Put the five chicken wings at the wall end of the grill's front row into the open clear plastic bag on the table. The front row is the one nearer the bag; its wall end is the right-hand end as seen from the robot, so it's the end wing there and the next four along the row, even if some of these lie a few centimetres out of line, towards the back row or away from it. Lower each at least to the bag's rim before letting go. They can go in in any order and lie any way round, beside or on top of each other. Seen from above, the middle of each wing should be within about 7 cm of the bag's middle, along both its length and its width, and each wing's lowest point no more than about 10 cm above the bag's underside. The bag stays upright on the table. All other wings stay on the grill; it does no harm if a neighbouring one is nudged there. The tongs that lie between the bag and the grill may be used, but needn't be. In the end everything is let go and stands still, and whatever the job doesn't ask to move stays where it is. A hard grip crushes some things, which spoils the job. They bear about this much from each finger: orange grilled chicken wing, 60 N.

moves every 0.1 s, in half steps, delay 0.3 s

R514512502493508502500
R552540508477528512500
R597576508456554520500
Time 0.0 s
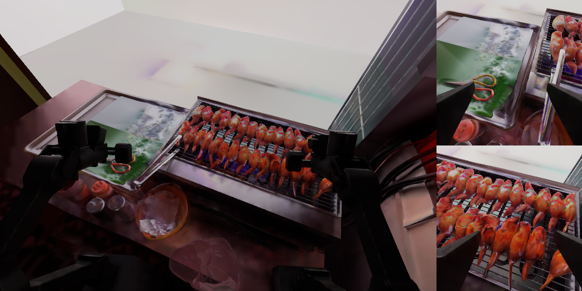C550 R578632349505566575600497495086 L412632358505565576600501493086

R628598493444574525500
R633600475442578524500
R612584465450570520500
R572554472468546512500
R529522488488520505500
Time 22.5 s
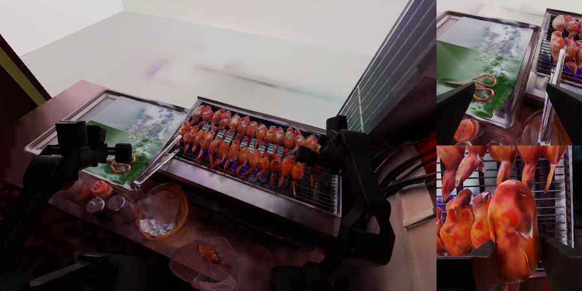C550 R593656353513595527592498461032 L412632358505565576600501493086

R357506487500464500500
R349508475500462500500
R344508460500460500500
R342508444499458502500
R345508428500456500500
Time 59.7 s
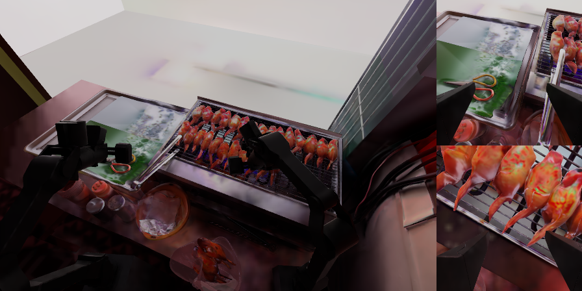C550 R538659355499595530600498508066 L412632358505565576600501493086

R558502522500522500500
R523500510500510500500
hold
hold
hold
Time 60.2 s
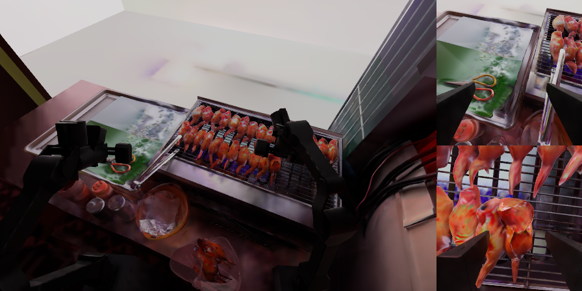C550 R562660367509595529596498473066 L412632358505565576600501493086

hold
R507508492
R513514485
R516520482500502500500
R512514486
R504514493
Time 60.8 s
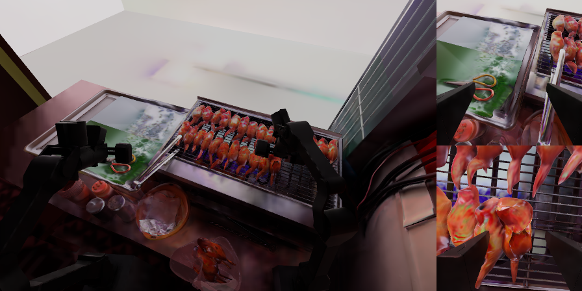C550 R563661366510595529596498473066 L412632358505565576600501493086

R500516497
R500518500
R501520498
R501514498
R506512500
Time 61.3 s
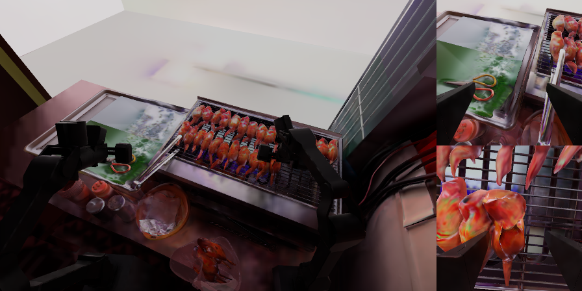C550 R565665364510595529596498472066 L412632358505565576600501493086

R508510497
R508508497
R507508498
R507510498
R507510498
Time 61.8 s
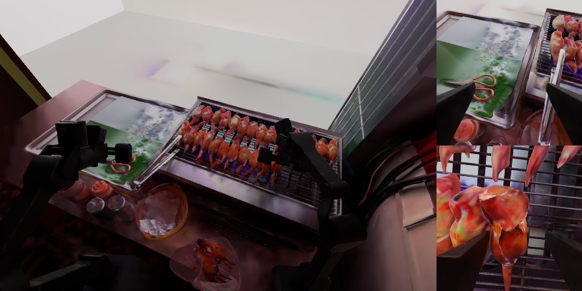C550 R566668363510595529596499472066 L412632358505565576600501493086

R505508497
R504506498
R504508498
R501508498
R501508498
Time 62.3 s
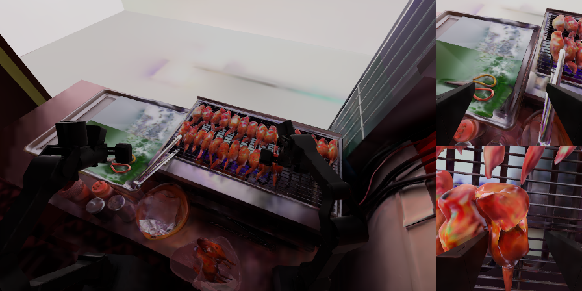C550 R567670363510595529596499472066 L412632358505565576600501493086

R501508498
R502510501
R500510500
R501510498
R501510498
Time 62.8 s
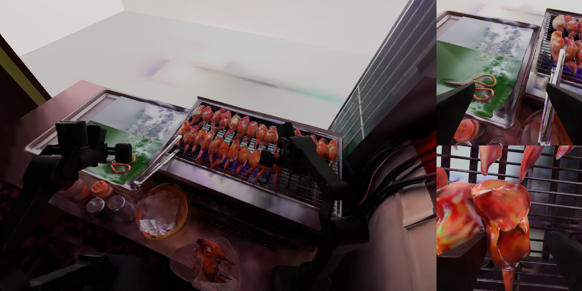C550 R568672362510595529596499472066 L412632358505565576600501493086

R502506501
hold
hold
hold
hold
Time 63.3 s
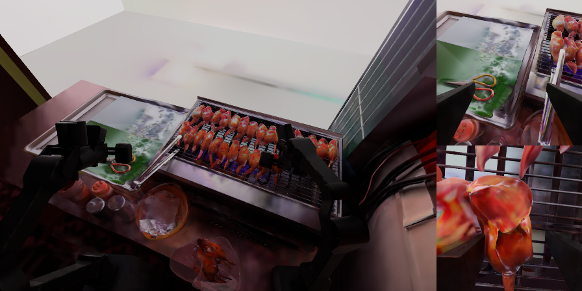C550 R568674362510595529596499472066 L412632358505565576600501493086

R498500499500500500494
R500498500500502500494
R500500500500500500488
R500500500500500500488
R501500498500500500488
R500498500500500500488
R501488498500500500494
R500474500500500500488
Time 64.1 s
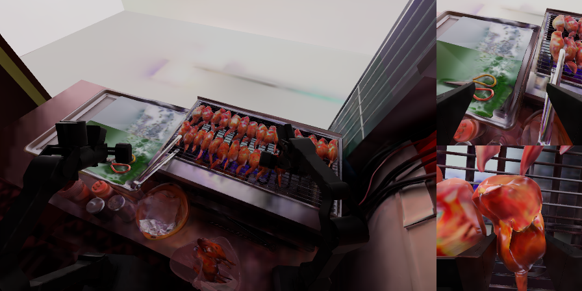C550 R568674362510595529596499472044 L412632358505565576600501493086

R499468502500500500488
R499468502500500500494
R500470500500500500488
R500468500501500498494
R500480500501500498494
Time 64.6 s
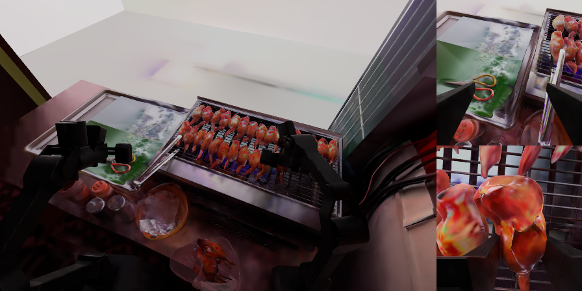C550 R568669362510595529596499472034 L412632358505565576600501493086

R500480500500500500494
R500476500500500500504
R499468502
R499468502
R500468500
